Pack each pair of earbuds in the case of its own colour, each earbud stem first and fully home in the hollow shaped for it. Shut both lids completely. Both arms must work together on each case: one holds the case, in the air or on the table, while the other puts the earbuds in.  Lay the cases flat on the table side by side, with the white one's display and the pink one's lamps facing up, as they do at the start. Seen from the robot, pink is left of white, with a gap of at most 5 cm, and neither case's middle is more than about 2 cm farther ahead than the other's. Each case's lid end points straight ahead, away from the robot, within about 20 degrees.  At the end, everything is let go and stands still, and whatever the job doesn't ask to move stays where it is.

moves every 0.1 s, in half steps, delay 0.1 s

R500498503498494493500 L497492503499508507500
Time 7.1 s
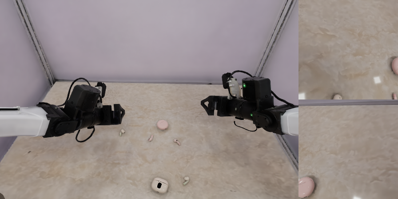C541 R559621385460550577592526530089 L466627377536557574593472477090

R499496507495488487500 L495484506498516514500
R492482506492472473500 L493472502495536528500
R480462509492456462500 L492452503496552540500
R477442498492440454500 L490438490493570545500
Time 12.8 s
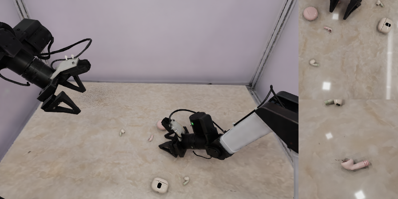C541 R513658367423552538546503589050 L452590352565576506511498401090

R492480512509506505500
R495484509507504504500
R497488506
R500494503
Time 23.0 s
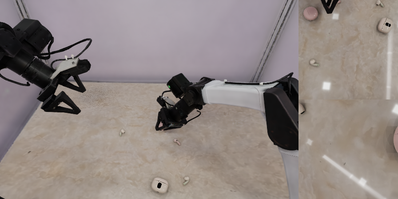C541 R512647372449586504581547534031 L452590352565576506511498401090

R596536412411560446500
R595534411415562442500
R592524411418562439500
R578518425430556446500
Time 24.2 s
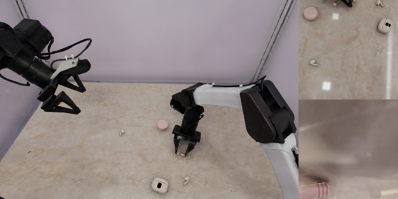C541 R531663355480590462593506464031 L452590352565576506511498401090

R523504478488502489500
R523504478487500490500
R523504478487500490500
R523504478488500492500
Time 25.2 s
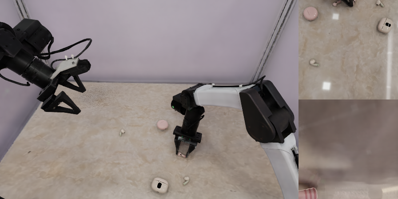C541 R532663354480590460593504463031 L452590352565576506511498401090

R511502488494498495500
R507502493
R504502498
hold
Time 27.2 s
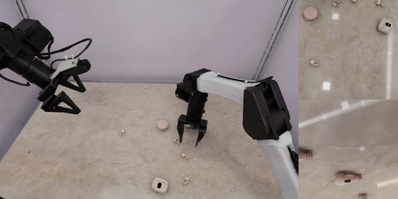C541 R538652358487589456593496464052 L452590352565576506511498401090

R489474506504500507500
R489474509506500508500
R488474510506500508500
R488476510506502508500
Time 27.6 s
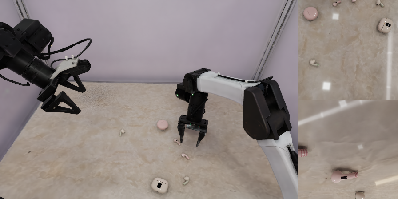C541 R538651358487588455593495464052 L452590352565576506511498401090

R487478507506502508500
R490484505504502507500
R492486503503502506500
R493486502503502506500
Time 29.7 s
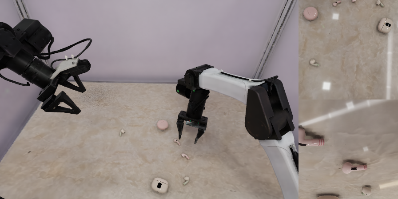C541 R536649360483590459592501462052 L452590352565576506511498401090

R470476491549518474500
R478454491563528468500
R489446500571540468500
R508468497567544470500
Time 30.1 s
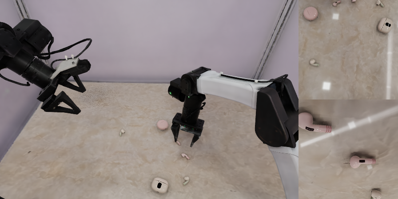C541 R531645355490597476590499457052 L452590352565576506511498401090

R521494492561546470500
R530526498540538475500
R530540509525528479500
R516532518518516487500
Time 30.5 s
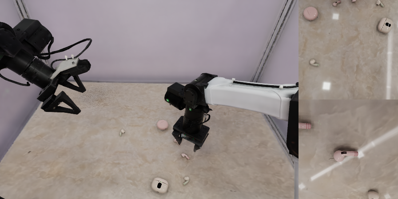C541 R534643349501600498582498443052 L452590352565576506511498401090

R505520515514506491500
R500510511511502494500
R499508507508498494500
R502508507508498494500
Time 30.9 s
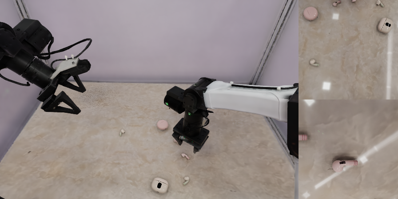C541 R535646351502600502579499439052 L452590352565576506511498401090

R503508506507498493500
R503508506507498493500
R504508504507498493500
R504508504507498493500
R503508503507498493500
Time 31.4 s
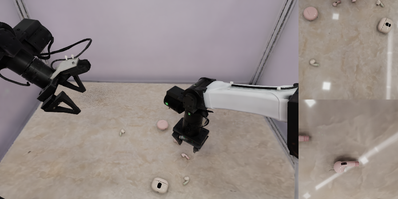C541 R535646351503600503579499439052 L452590352565576506511498401090

R501506501504500496500
R501504501
R501504501
hold
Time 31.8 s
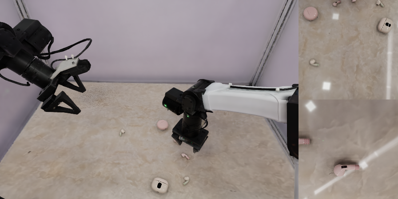C541 R535646351505600505580499439052 L452590352565576506511498401090

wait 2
R509524508496498499500
R516548515494498497500
R516572518493494499500
R513588518493492499500
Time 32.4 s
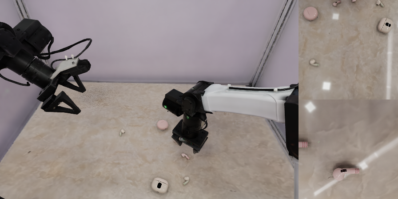C541 R536649352506600505579498439052 L452590352565576506511498401090

R503576514496492502500
R495560511500492506500
R488536510504494507500
R485520508507496507500
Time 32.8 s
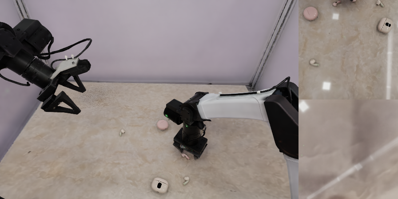C541 R538661352508600503580495441052 L452590352565576506511498401090

R485516508506498505500
R490516507
R495512506
R496510502
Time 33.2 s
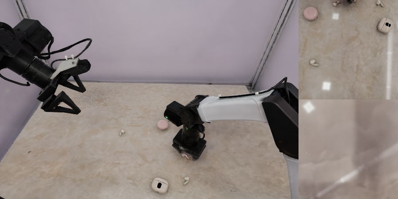C541 R537663354505600505581499441052 L452590352565576506511498401090

R499508501
R500508500
R500508500
R501508499
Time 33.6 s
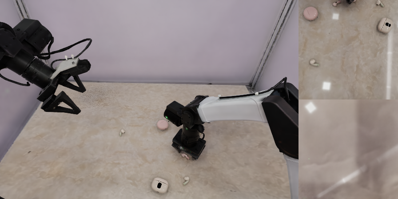C541 R537663354505600506581500441052 L452590352565576506511498401090

R501506499
hold
hold
hold
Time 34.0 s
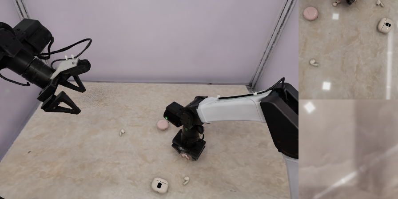C541 R537664354505600506581499441052 L452590352565576506511498401090

hold
R500500500497498500495
R500500500499498499495
R500500500499498499492
R500500500499498499492
R500500500499498499492
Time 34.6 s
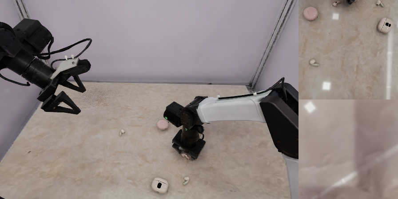C541 R536664354505600506581500441043 L452590352565576506511498401090

R500500500499500499492
R501500499499500499492
R501500499499500499492
R503500497499500499493
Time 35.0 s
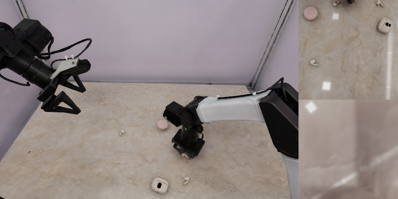C541 R536664355505600506581500441033 L452590352565576506511498401090

R503500497499500499495
R503500497
R503500497
R503500497
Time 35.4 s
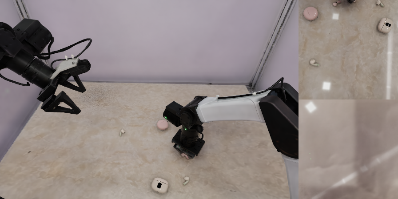C541 R536664354505600506581500442031 L452590352565576506511498401090

R503500497500500500506
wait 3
R499470501
R497440506501500501500
R481412512511492500500
R458390527523484502500
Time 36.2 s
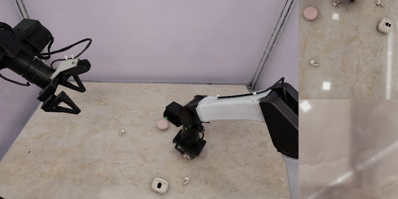C541 R537662353508600503581495442031 L452590352565576506511498401090

R424404557545472499500
R399424581562462495500
R392456585572458488500
R391488584576458481500
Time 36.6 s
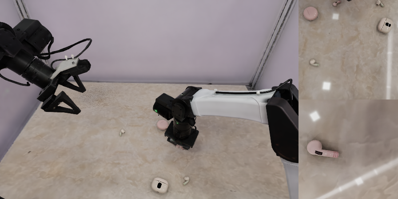C541 R526651359509597524590502456031 L452590352565576506511498401090

R412516571566466480500
R423520562559472484500
R448518553545484493500
R467518543531492499500
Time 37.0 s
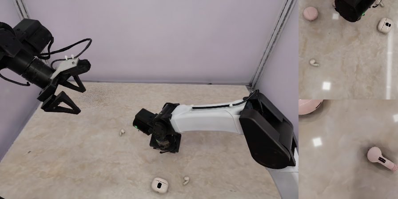C541 R517659362516589543596496472031 L452590352565576506511498401090

R480514536523496505500
R487514526517498505500
R489510520514500505500
R488506519511500505500
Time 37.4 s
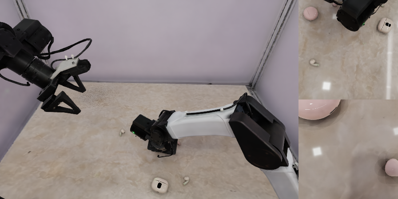C541 R516663365517585550597495475031 L452590352565576506511498401090

R488504516510502507500
R489504514509500505500
R490504513509500505500
R490504513509500505500
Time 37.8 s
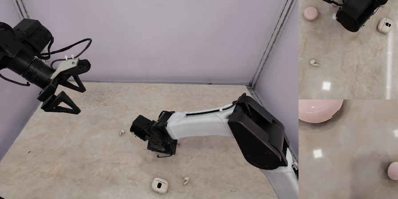C541 R516663366517584551597496475031 L452590352565576506511498401090

R489504512509502505500
R490504510506502505500
R492504509506502505500
R493504507
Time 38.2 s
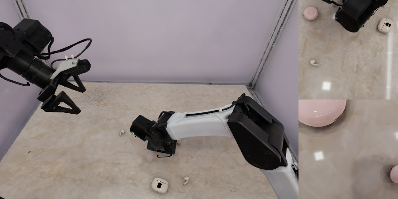C541 R515663367516583553597497475031 L452590352565576506511498401090

R494504503
R497504500
R499504499
R499504499
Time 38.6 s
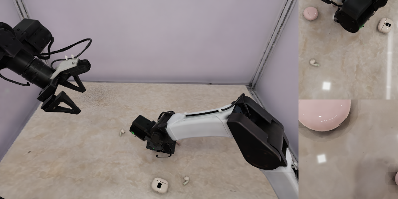C541 R515663367515582555597499475031 L452590352565576506511498401090

R499504499
R499502499497500500522
R499498499497500500522
R497470497500502503517
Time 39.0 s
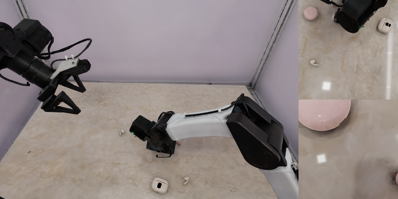C541 R515663367516582555597498475043 L452590352565576506511498401090

R491444495500504506500
R476414496505502513500
R462386500509502520500
R461378524512480528500
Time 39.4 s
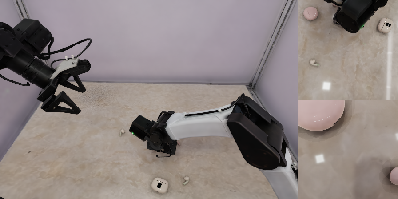C541 R515661367517582554596498473052 L452590352565576506511498401090

R467374546512462534500
R495382561516436529520
R513396570520418522520
R526404569533406512513
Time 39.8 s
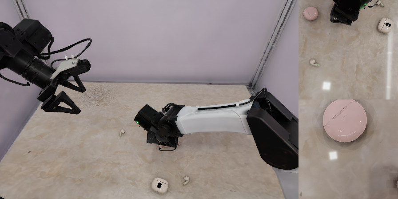C541 R515653370501583556599507488065 L452590352565576506511498401090

R519400562544398509500
R513418545547398503500
R514436532545402496500
R494460527535426498500
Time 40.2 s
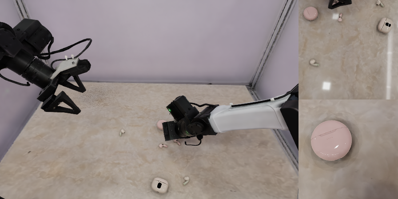C541 R527652376477578558595505532072 L452590352565576506511498401090

R475480523525448499500
R463468525520468505500
R468466525517482508500
R481466520513490507500
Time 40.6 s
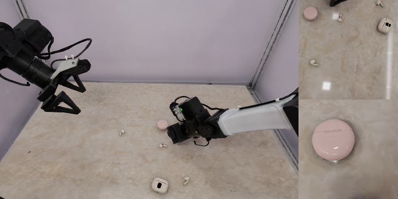C541 R527654377469577557587499549072 L452590352565576506511498401090

R485458522513492510500
R484458520513494510500
R485460519510494510500
R486460517510496510500
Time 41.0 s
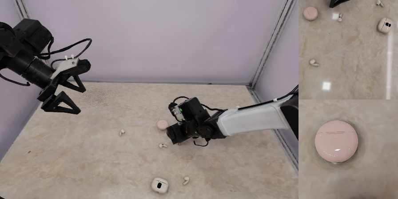C541 R527654378468576557587499550072 L452590352565576506511498401090

R486462517510496510500
R488462516509496508500
R486462517509496508500
R488464516509496508500
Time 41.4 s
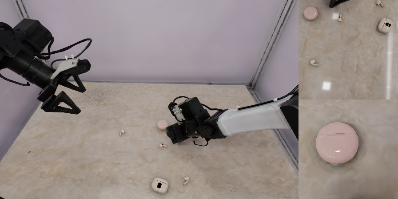C541 R527654378468575557587499550072 L452590352565576506511498401090

R489464514509496508500
R488466513509498505500
R490468510509498505500
R492472509507500504500
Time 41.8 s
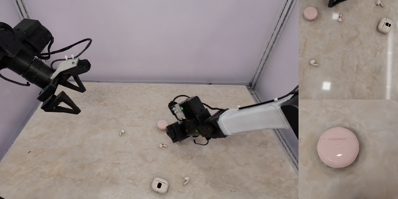C541 R526653379466574558586499551072 L452590352565576506511498401090

R495478506
R497488503
hold
R500504497
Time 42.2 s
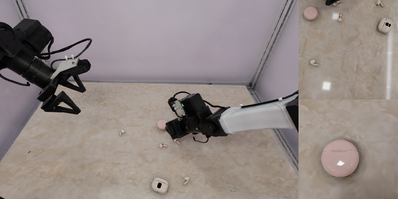C541 R525649380464571560586500551072 L452590352565576506511498401090

R500504497
R500506497
R501504499
R501504499
R503506500
R501504499
R503504500
R501504499
R501504499
R501504499
R485510505
R468516508
R451536526
R444562533
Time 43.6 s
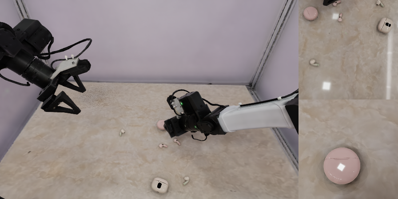C541 R521647383463570561586500552072 L452590352565576506511498401090

R462580544494502497500
R480578553
R491558544
R493540534
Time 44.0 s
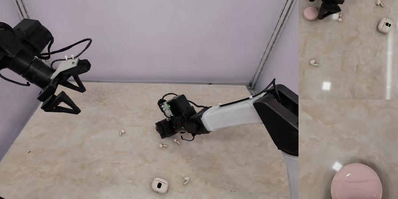C541 R516659388465573559586500552072 L452590352565576506511498401090

R494528524
R492526517
R493524513
R497522509
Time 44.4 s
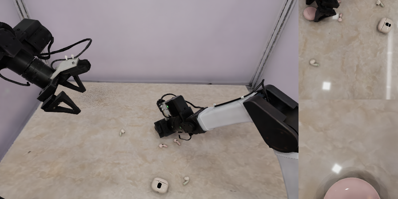C541 R515661391465572560586500551072 L452590352565576506511498401090

R500518506
R500514506
R500514506
R500516506
